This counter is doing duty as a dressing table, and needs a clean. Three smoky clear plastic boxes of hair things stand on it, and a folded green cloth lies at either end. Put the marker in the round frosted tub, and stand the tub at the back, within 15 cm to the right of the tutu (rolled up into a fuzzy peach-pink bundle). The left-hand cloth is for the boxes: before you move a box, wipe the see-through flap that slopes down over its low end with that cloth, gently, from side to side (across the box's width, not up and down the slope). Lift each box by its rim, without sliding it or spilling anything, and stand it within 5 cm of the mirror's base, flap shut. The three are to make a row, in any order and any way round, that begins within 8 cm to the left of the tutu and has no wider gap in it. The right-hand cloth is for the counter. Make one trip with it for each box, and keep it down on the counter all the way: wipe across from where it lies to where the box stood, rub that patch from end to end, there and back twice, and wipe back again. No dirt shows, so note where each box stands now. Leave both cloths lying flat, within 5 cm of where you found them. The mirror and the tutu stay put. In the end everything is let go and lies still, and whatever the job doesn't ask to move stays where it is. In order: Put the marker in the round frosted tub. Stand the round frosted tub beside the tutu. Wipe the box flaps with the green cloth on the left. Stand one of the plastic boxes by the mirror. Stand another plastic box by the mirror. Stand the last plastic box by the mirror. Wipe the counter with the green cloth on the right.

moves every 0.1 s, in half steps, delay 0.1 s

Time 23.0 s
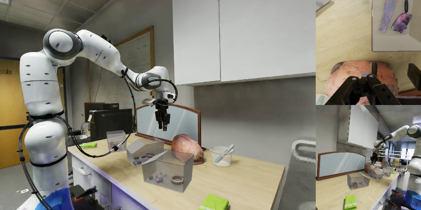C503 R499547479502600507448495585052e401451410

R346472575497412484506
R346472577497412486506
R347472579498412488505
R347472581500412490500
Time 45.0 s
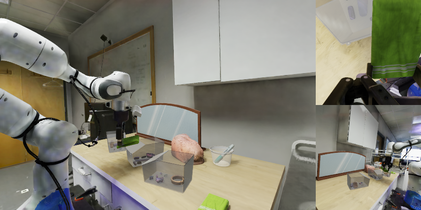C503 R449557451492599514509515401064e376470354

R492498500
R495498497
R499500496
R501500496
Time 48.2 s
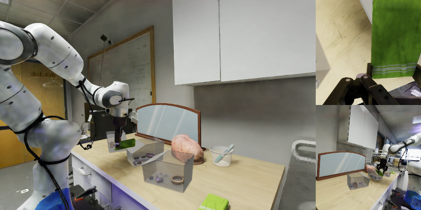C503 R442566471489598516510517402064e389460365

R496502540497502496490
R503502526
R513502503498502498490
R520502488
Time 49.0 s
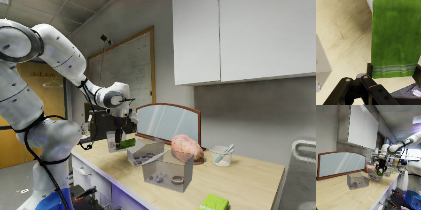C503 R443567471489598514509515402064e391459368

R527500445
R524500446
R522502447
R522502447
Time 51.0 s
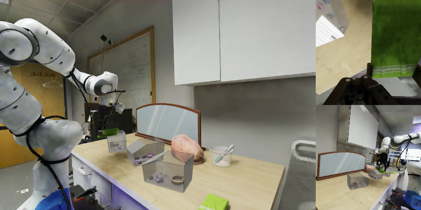C503 R413551482476596513506515401064e391462363

R390508647486506509490
R388508650485506507490
R388510652485504507490
R389510654485504507490
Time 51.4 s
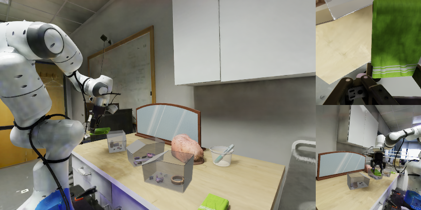C503 R393551502469595507506509401064e396453385

R389516654487504507490
R391522655489506506490
R397536652491506506490
R400546649493506506490
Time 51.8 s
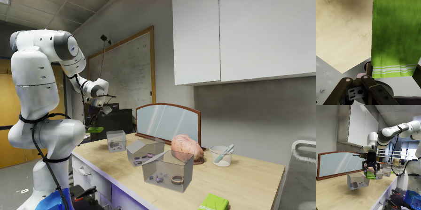C503 R378552519464593503506505400064e396451404

R410566639495506503490
R417580632496506503490
R429600613496506501490
R439610598496506501490
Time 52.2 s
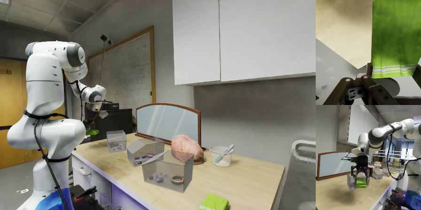C503 R363563537460592501506503400064e392454427

R453614577
R464612563498502498490
R476596544
R484580532499498496490
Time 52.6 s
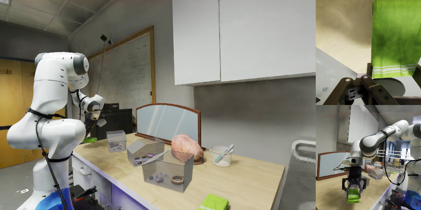C503 R358579544459591498504500400064e389460441

R490554522
R491536518
R493518518
R493510516
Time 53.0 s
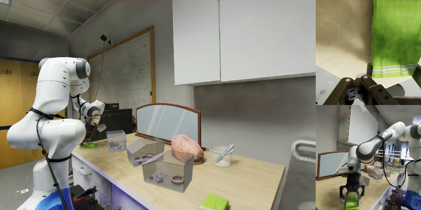C503 R357586545460591497505498400064e388463446

R493506516
R493506516
R495506515
R495506515
R495508513
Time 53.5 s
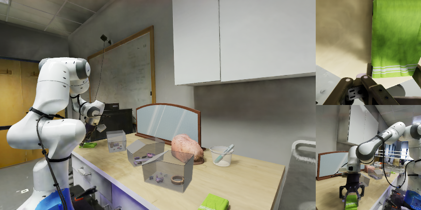C503 R357586546460592498505500400064e388463446

R498506509
R501506506
R504504501
R504504501
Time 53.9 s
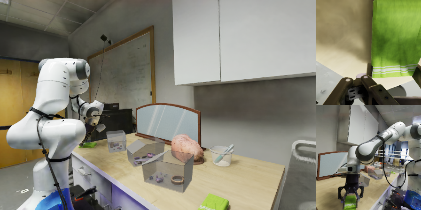C503 R356586547460592498505500400064e387463447

R504504499
R504504499
R504502499
R504502497
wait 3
R499500496498500500514
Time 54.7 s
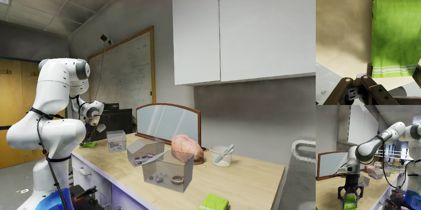C503 R356587547461592498505500400064e387463447

R499500496498500500512
R500494492496498501524
R502488489496496499518
R513456485494498499510
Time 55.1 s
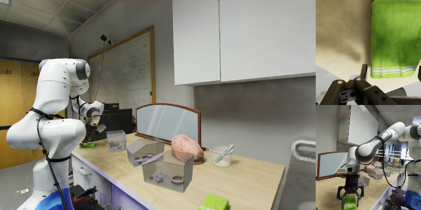C503 R357587547461592498505500400087e388463447

R525426481494498499500
R542382475491506498500
R554348466491516498500
R570332445489532494500
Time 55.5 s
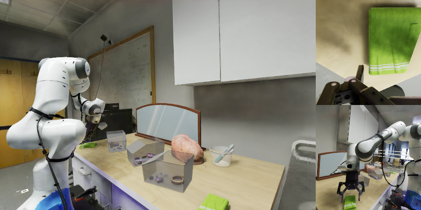C503 R362578546463593496502496400088e389461442

R580328424486546493500
R597354394481562490493
R607384368477574488493
R615420345475584489494
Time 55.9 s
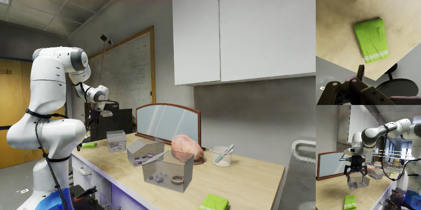C503 R376556539467595498473489404080e393454426

R619446333473590489500
R619468324473592489492
R617480323475594489492
R614486321478594490492
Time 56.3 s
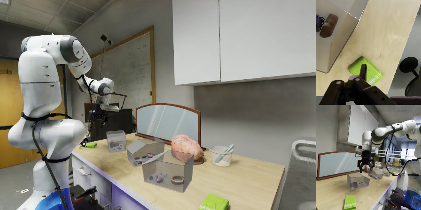C503 R396551519473596499431480430072e397451406

R612490322478594490500
R611492324480596490492
R609492326481596490492
R608494331483596489494
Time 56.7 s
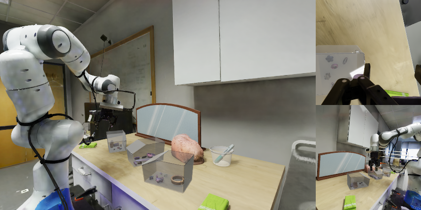C503 R413551499477597499408478468067e395452390

R608494333485598489500e410542382
R609494335485598489492e402544402
R610496338487598488492
R608496343489598488494
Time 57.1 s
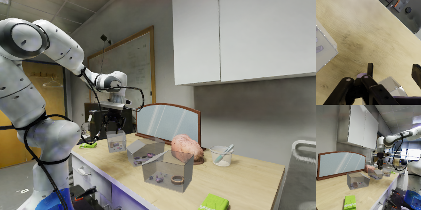C503 R433551477482598501404482520059e386456376

R607498345489598488500
R607498347492600489493
R606498349492600489493
R607498353494600491494
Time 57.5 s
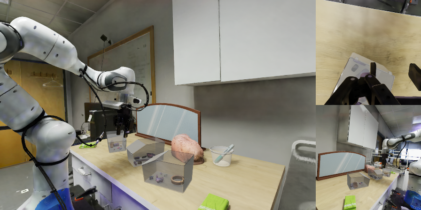C503 R455550453490599504430490571049e374459373

R610500359496600491500
R612500362498600492492
R615500364498600492492
R619500365499600494483
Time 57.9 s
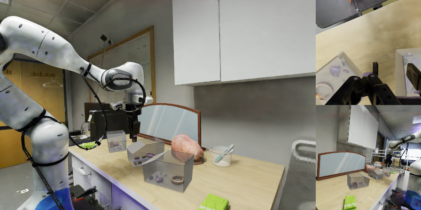C503 R470550435496600507469492595045e368459377

R623500366499600496491
R625500366500598500492
R625500366500596502500
R603500385500578502500
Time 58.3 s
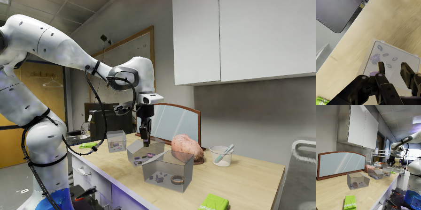C503 R490550412504599510526489596032e372456384

R581500408499562504500
R549498449499538504500
R526496478501520504500
R512494498500508502500
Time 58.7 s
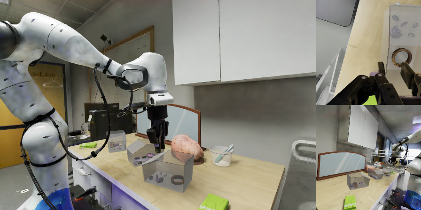C503 R500551400505600508549491587032e380453389

R505494503
R501494504
R499492504
R498494502
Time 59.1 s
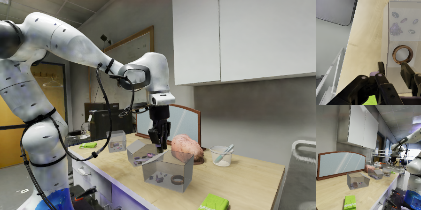C503 R501551400505600508550491586032e382453389

R498496500
R496498501
R496498501
R496500501
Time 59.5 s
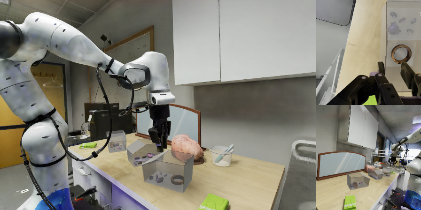C503 R501550400506600508551490586032e381453390

R496500499
R496500499
hold
hold
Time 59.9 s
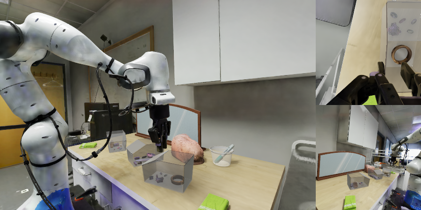C503 R501550400505600508551491586032e381453390

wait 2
R508504500502500498500
R516510501503500493500
R521538504503500493500
R523568503500500492500
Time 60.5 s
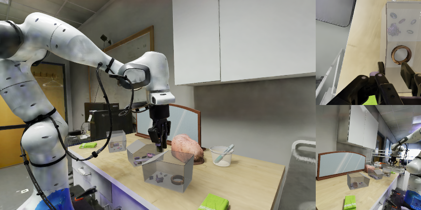C503 R502550400506599508551490585032e383452390

R513592503501500496500
R503606505
R495590505500498500500
R493572504500496502500
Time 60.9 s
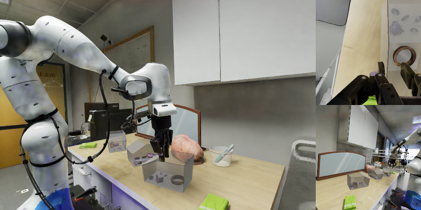C503 R503561401506600508552490585032e387452392

R495544505
R497528505
R499516504503496495500
R499512506503496495500
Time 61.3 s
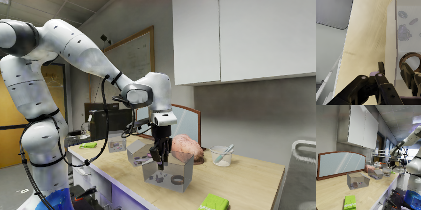C503 R501568401503600507552493585032e391451393

R501510506503496495488
R501510506503496495488
R499512506503496495471
R499514506503496495480
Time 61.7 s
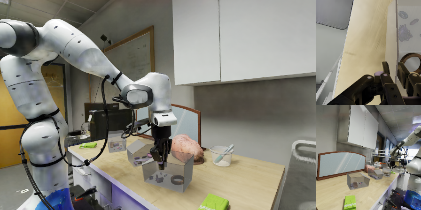C503 R501568401503600507552492585019e391451393

R493512506502498500481
R489508506502498502491
R480486504501498504500
R472466504502498508500
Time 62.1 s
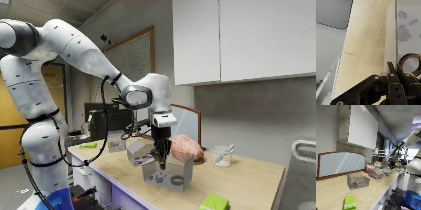C503 R501568401504600508552492585004e391451393

R470426504502498508500
R476386505501498506496
R489346506
R497324507
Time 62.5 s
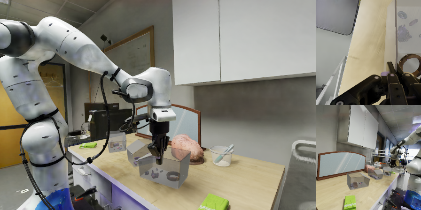C503 R498558401498600509551494586004e386452392

R503320524501506494496
R509326541498510492496
R511352582498514490496
R514378616500516492496
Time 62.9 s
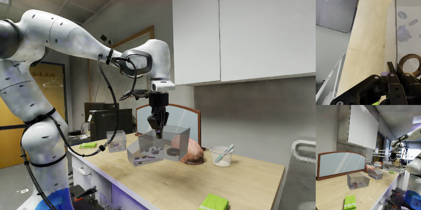C503 R499534406501600509552491585004e380453390

R511414643501518494496
R508440656501520496496
R504462658500520498496
R505476660498520500496
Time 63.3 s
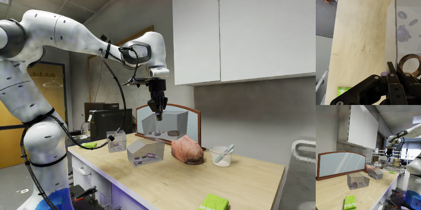C503 R499524429505599510557489581004e380453392

R507486660498520500496
R509490662498520500496
R513492661498520498496
R515490662500520498496
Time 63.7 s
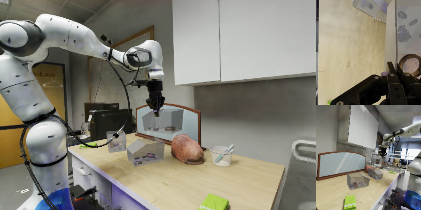C503 R497524450504600508562491578004e384452396

R518490664499520496496
R518490666499520496496
R520492667501520496496
R521492669501520496496
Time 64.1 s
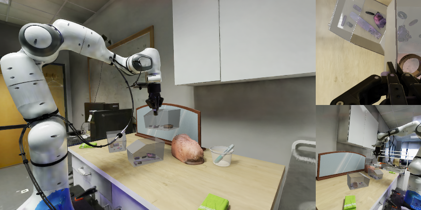C503 R496524476505600506568492573004e394451405

R525502670503518493496
R529510670505518493496
R532534655504516491496
R535552638504514491496
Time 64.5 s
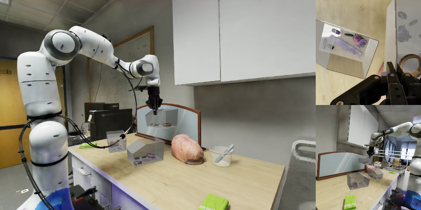C503 R496527498506600508572490569004e403452412

R532580604504510491496
R530598576504508491496
R523612542500506492496
R516622519501506494496
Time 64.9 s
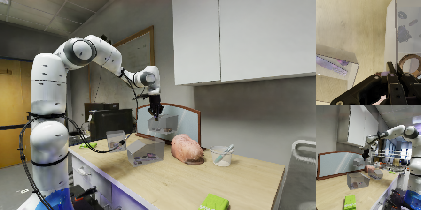C503 R499541513507599510574488566004e412455421

R505620505499506494496
R500612498497504495496
R496590493497504495496
R496570493497504495496
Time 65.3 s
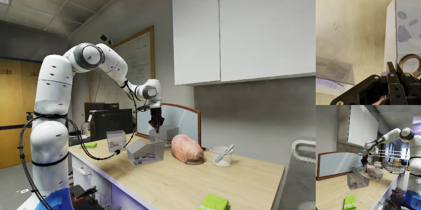C503 R499561514506599508575490566004e417457425

R497542495497504495496
R499524494499504494496
R502506498499504494495
R502506498499504494496
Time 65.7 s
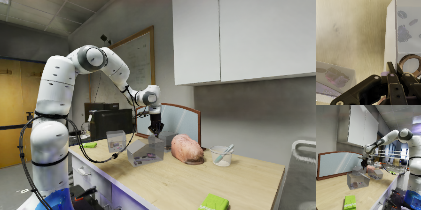C503 R498568513505600507575492566004e419458427

R502506498499504494496
R502506498499504494496
R502506498499504494496
R502508498499504494496
R499508496
R499508494
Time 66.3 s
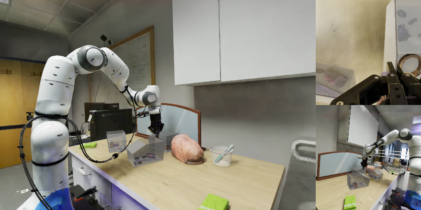C503 R498568514507600507576490565004e419458427

R497506495
R497506495
R497506495
R497506495
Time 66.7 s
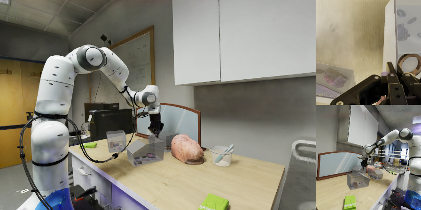C503 R498568514508599507576489564004e419458427

R497506495
R497506495498500502514
R496506493498500502509
R494502489496500503517
R494492493496500503507
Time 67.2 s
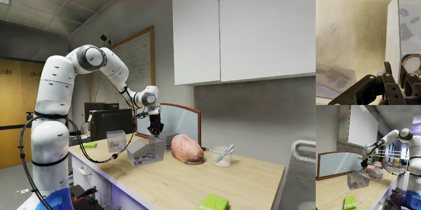C503 R498570512507600506576491564015e418458427

R491458494496498503507
R488428490497496505500
R480396482495478503500
R474370475492462502500
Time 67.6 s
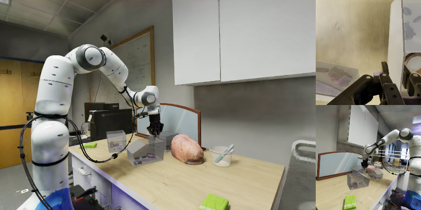C503 R497567511507600505575492565022e416457425

R462380463490434500500
R450400455487414499500
R442432445484402501510
R434458438482394504510
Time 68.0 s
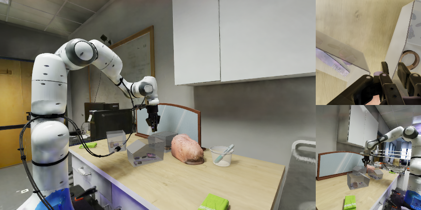C503 R492553506507600502548495588024e410454420

R431474431481392506508
R430480427481390506500
R430480427481392508500
R430478429484396510500
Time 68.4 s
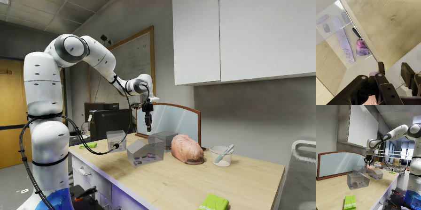C503 R484553499506600496504503600032e404452415

R441478441488416509500
R453478450489434506500
R468478466493456504500
R479480478496474503500
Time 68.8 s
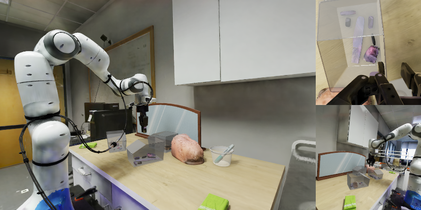C503 R477553492505600492466509593032e398451411

R487480486498484502500
R492478489498488502500
R494478491498490502500
R494478493498492502500
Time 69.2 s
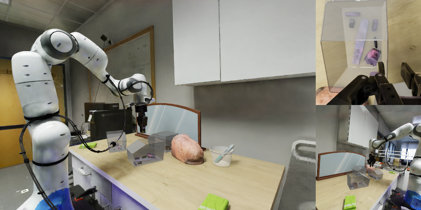C503 R476553490505600491460510591032e397451409

R495480495498494502500
R497484496
R498490500
R501494504
